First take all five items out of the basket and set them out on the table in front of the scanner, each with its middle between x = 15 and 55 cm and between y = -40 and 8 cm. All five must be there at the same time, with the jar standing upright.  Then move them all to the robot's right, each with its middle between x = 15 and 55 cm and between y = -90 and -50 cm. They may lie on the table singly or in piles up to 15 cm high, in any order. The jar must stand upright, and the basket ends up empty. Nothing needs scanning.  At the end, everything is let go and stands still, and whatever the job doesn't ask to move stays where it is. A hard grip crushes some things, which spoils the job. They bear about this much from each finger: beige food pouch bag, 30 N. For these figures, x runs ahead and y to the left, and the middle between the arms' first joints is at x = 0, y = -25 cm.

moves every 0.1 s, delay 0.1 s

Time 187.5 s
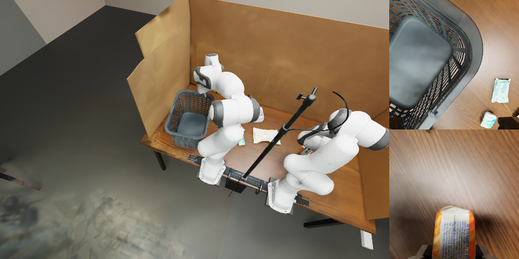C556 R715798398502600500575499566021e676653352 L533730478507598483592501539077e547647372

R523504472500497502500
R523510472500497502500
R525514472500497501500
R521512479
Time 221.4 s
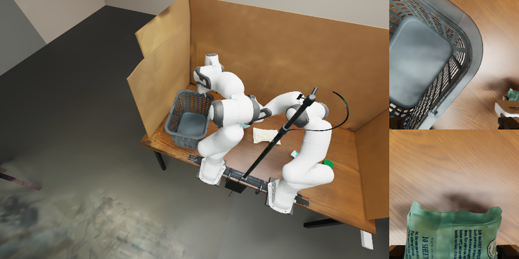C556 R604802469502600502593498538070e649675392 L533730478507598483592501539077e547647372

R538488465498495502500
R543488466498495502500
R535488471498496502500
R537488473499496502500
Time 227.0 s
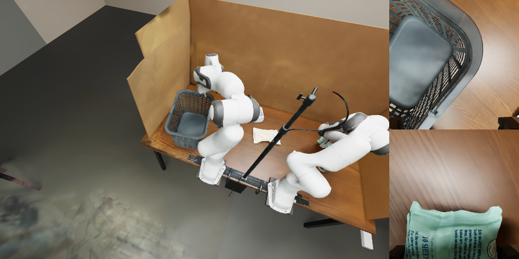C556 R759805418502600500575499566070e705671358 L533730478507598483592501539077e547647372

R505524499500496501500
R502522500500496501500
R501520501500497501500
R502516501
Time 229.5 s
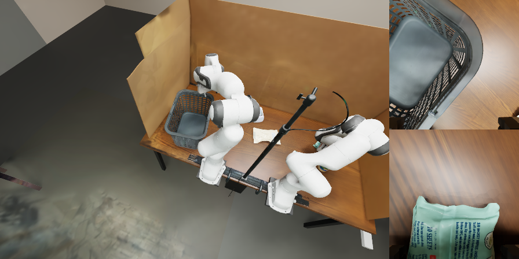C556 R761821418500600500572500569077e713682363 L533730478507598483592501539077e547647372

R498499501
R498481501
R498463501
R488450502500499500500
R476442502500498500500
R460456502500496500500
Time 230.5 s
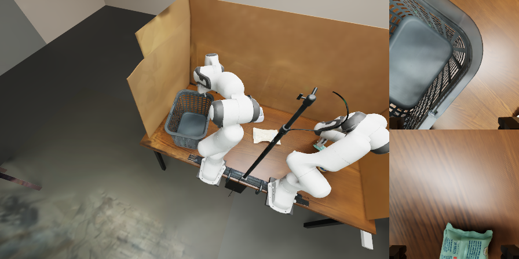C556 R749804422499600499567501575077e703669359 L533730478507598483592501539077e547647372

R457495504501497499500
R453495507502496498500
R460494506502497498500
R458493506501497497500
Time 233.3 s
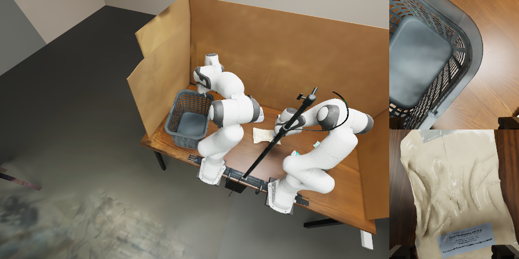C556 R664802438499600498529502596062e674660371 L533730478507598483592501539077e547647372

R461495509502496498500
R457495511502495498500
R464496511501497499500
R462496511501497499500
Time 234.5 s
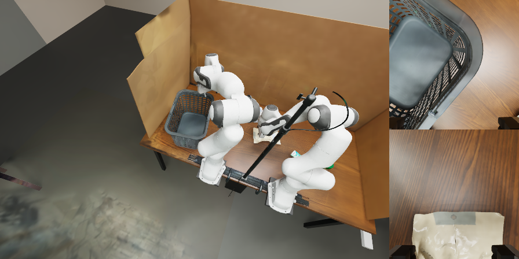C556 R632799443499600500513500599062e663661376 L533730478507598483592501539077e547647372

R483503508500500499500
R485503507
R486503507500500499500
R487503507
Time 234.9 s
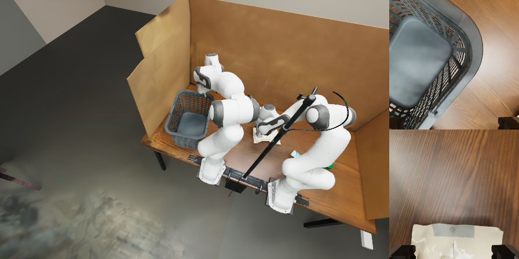C556 R628799444499600500510500599062e662662377 L533730478507598483592501539077e547647372

R487503507
R489503506
R491503505
R493503504
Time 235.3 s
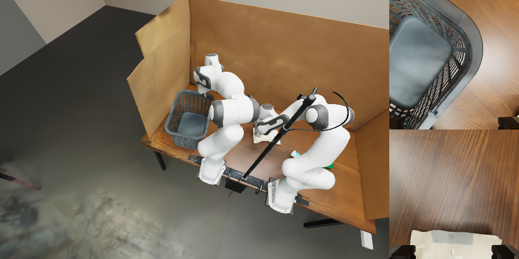C556 R625799445499600500509500600062e662662378 L533730478507598483592501539077e547647372

R495502504
R496502504
R496502503
R497502502
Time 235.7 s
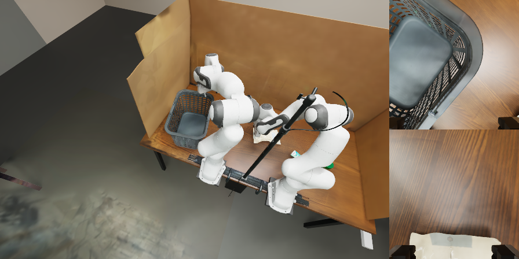C556 R624799445500600500510500599062e661663378 L533730478507598483592501539077e547647372

R499502501
R500501501
hold
hold
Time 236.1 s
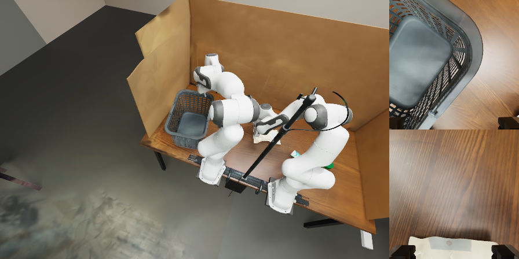C556 R623800446500600500511500599062e661664379 L533730478507598483592501539077e547647372

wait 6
R498513500
R495527502500501500500
R492539503500503501500
R488547505501504502500
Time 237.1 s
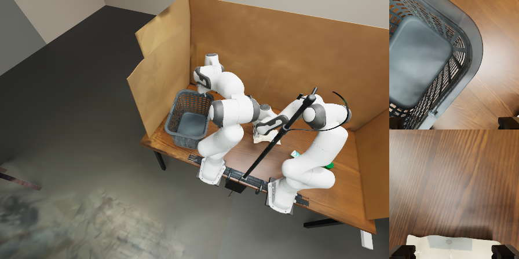C556 R624803445502600499511500599062e660665382 L533730478507598483592501539077e547647372

R489546506501504503500
R492542505501503503500
R494532506501502503500
R496523506501501503500
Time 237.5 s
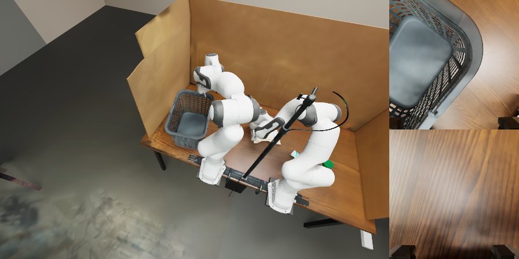C556 R622815445503600499514501599062e658673390 L533730478507598483592501539077e547647372

R496513506502501503500
R496506505502501503500
R496503504502501503500
R496501503502501502500
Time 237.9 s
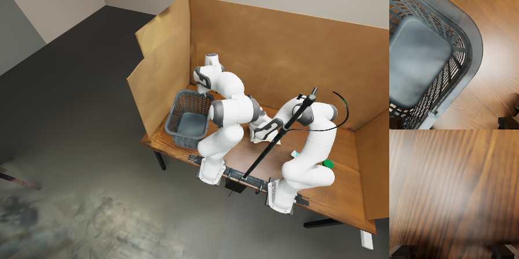C556 R622819446502600499514501599062e658676393 L533730478507598483592501539077e547647372

R504501501502501502500
R513501498501501503500
R521501496
R526501493
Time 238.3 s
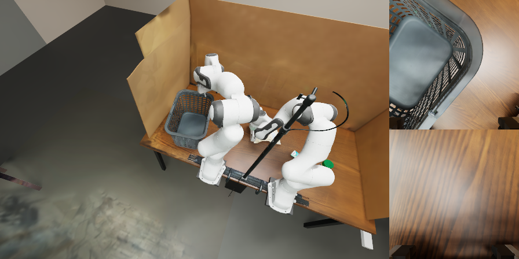C556 R624820447502600499515500599062e658676393 L533730478507598483592501539077e547647372

R535500490
R542499486501498503500
R533498487501498502500
R535496486501498502500
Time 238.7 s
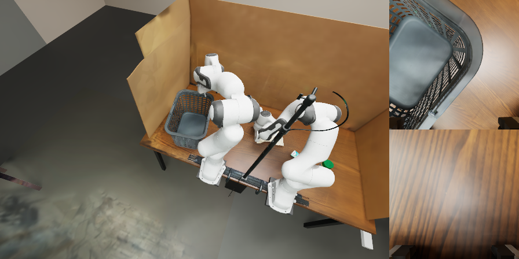C556 R634821446502600499516500599062e663676393 L533730478507598483592501539077e547647372

R537494485501498502500
R528492487501498502500
R533491486501498502500
R537491485501498502500
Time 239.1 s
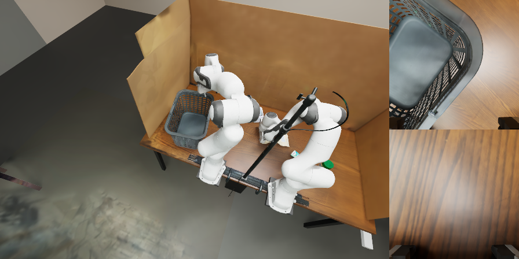C556 R644822444502600499517500599062e667676391 L533730478507598483592501539077e547647372

R529491487501497502500
R534492486501498502500
R537492485501498502500
R529492487501498502500
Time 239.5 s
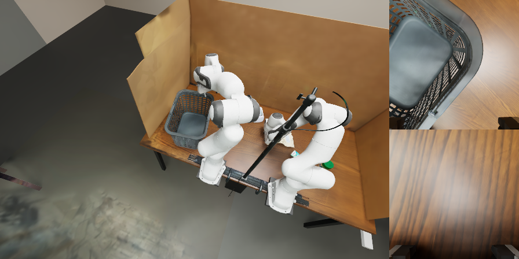C556 R654822442502600499517501599062e672675389 L533730478507598483592501539077e547647372

R533492486501498502500
R536492485501497502500
R528492487501497502500
R533492486501498502500
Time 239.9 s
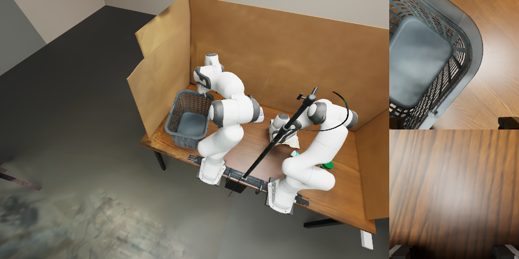C556 R664822440501600499517501599062e677675387 L533730478507598483592501539077e547647372

R536493485
R527493487502498501500
R527493487502498501500
R525493487502498501500
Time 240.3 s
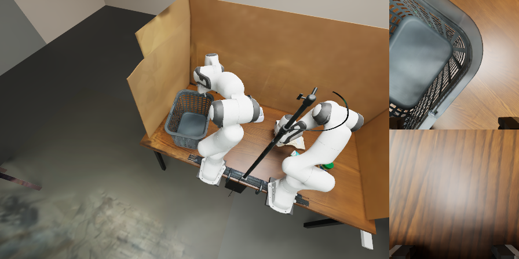C556 R674822438501600499517501599062e682674385 L533730478507598483592501539077e547647372

R520488488501497502500
R516483489501497502500
R502474492
R489467494501499501500
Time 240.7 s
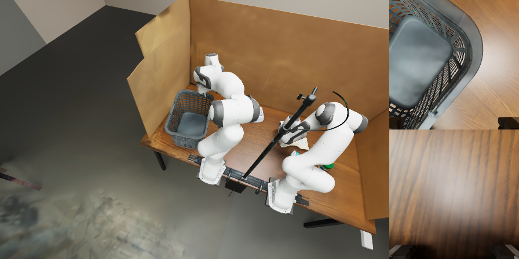C556 R681821437501600499516500599062e685673382 L533730478507598483592501539077e547647372

R492448491498502495500
R500432486496504488500
R512419482494507483500
R518412479494509481500
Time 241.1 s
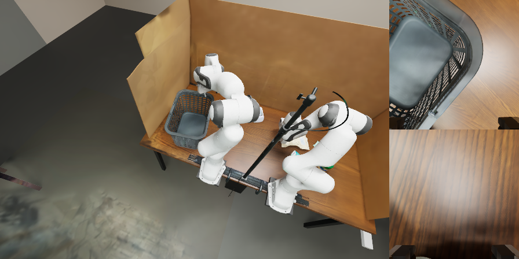C556 R680810438506600499517500599062e681666375 L533730478507598483592501539077e547647372

R513433478495507486500
R512436476496507486500
R513437474495508486500
R515431475494510484500
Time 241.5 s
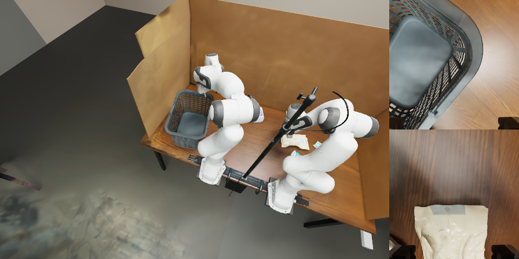C556 R687789436523597494523500597062e668654361 L533730478507598483592501539077e547647372

R516423476494510483500
R515420477494510482500
R515419478494510481500
R508443483496508487500
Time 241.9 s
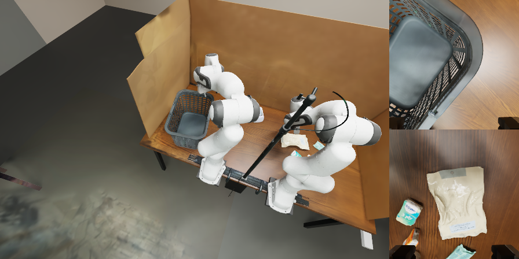C556 R694768432540591486532500595062e658649348 L533730478507598483592501539077e547647372

R501468487498505494500
R496489489498503499500
R494501490498503501500
R494504490498502502500
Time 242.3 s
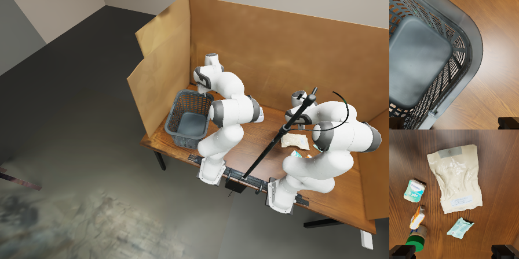C556 R696755431549586484535497594062e652647340 L533730478507598483592501539077e547647372

R494504491498502502500
R495503492498501502500
R497502494
R499500496
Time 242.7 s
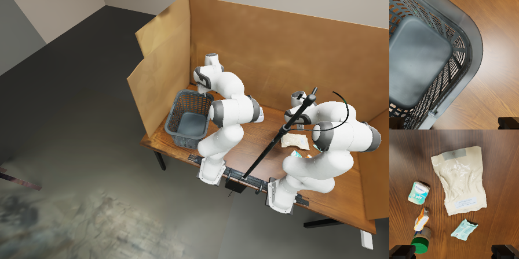C556 R695757429547586482537499593062e651647340 L533730478507598483592501539077e547647372

R501499497
R502498498
R501497499
R501498500
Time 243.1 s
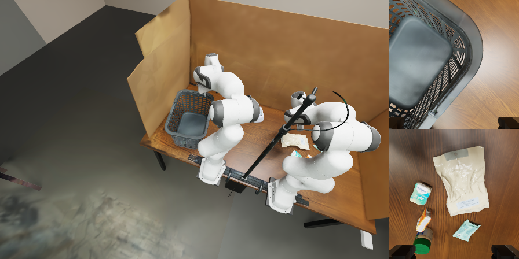C556 R695757428547586481538500593062e651647340 L533730478507598483592501539077e547647372

hold
hold
hold
hold
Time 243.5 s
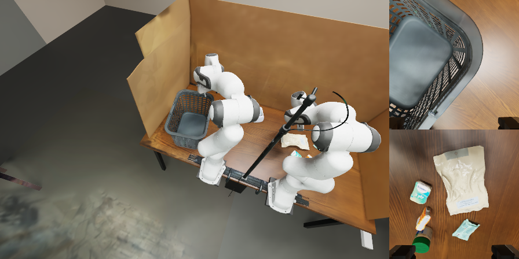C556 R695756428547586481537500593062e651647340 L533730478507598483592501539077e547647372

hold
hold
hold
hold
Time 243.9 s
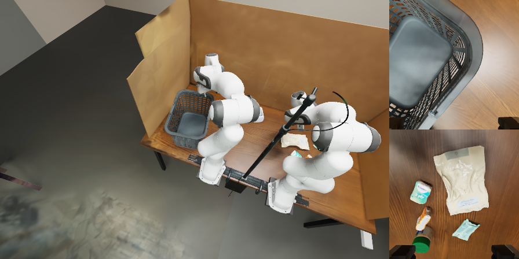C556 R695756428547586481537500593062e651647340 L533730478507598483592501539077e547647372

hold
hold
hold
hold
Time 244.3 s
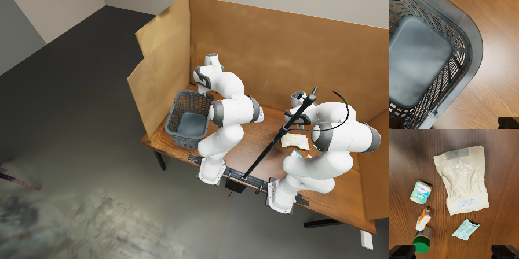C556 R695756428547586481537500593062e651647340 L533730478507598483592501539077e547647372

hold
hold
hold
hold
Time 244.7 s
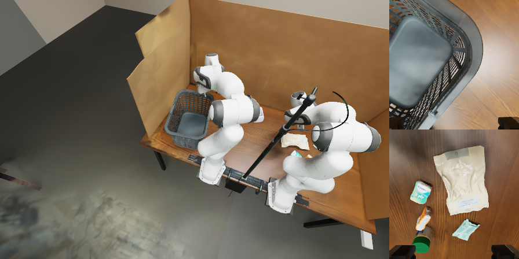C556 R695756428547586481537500593062e651647340 L533730478507598483592501539077e547647372

done
